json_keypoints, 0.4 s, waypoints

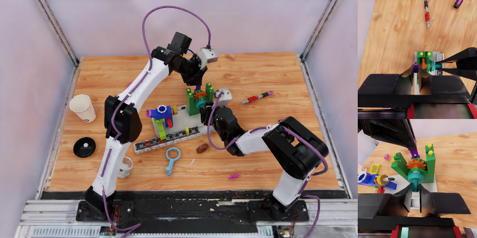R 378 -62 100, 91 34 -24, 28 -92 -26, 17. L 465 -44 165, 21 -68 -70, -96 -30 0, 11. Camera -179 3 955, 51 4 -86, 1 -100 -4
{"right": {"points": [269.0, -103.1, 129.0, 372.7, -44.7, 104.9, 383.1, -78.9, 95.2]}, "left": {"points": [439.4, 38.6, 249.2, 450.3, -48.1, 165.4, 479.7, -38.9, 165.5]}}

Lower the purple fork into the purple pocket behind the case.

{"right": {"points": [277.6, -100.0, 135.4, 384.8, -49.6, 113.8, 390.5, -67.9, 108.3]}, "left": {"points": [437.9, 39.2, 249.7, 453.7, -45.1, 165.1, 472.8, -39.1, 165.1]}}
